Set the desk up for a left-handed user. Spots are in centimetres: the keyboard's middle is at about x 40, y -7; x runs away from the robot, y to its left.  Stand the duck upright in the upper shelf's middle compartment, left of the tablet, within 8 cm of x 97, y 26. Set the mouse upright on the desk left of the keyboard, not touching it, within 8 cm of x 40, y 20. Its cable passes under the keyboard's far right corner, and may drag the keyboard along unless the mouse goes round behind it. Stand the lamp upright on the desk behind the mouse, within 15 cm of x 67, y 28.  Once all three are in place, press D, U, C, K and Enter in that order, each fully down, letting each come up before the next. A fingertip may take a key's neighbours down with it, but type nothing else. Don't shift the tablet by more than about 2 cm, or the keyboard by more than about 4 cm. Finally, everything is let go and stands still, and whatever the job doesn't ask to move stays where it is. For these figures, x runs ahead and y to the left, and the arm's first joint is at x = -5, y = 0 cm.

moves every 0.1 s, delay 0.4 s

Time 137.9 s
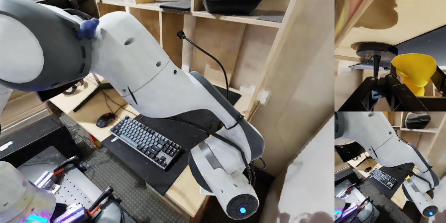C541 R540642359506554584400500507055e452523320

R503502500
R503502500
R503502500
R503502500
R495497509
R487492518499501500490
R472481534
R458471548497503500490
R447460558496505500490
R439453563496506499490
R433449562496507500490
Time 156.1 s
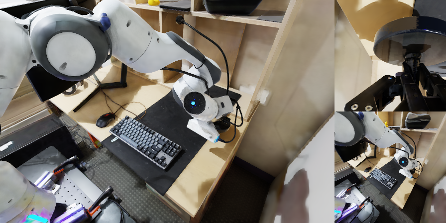C541 R559638402548568555426499567019e446526338

R417492553500483500490
R415490552500482500490
R414490550500482500490
R417490546500483500490
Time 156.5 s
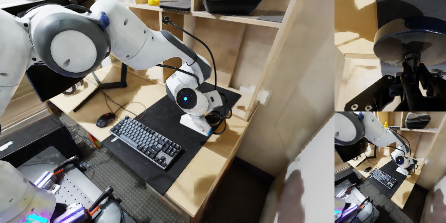C541 R546640417542568560418500557019e443525342

R419491543500484500490
R423492539500484499490
R426493537500485499490
R429494535500485499490
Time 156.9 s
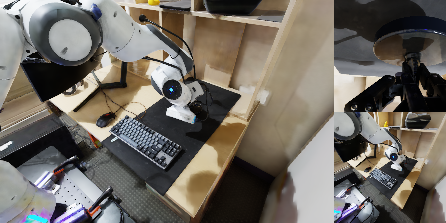C541 R524639436530568566409499542019e437523347

R430494535500485500490
R430494535500485500490
R430495535499485500490
R430497535499485499490
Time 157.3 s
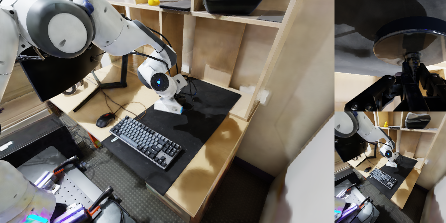C541 R504639451520568570404500528019e431521351

R431498535499485500490
R432500536499486500490
R435502537499486500490
R442505534499488501490
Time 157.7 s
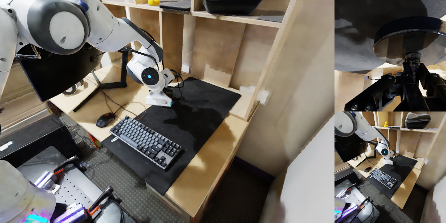C541 R485639464510568573401500514019e426521355

R449508533499489501490
R459515527500492501490
R467522523500493501490
R479526515500496501490
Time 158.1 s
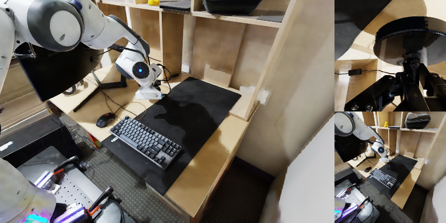C541 R466638476500568573400501499019e421522359

R488528509500497501490
R494525505
R496521503
R497517503
